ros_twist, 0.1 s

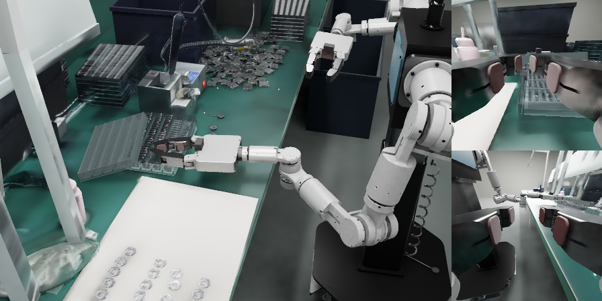R 319 -300 132, 17 97 -14, 98 -18 0, 69. L 821 242 89, 100 4 -7, 4 -100 -5, 27. Base. Camera 306 1677 1165, 15 -80 -58, -98 -19 0

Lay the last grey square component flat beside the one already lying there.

right_twist: {linear: {x: 0.000, y: 0.000, z: 0.000}, angular: {x: 0.00, y: 0.00, z: 0.00}}
right_gripper: {position: 0.069}
left_twist: {linear: {x: 0.000, y: 0.000, z: 0.000}, angular: {x: 0.00, y: 0.00, z: 0.00}}
left_gripper: {position: 0.028}
cmd_vel: {linear: {x: 0.000, y: 0.000}, angular: {z: 0.00}}
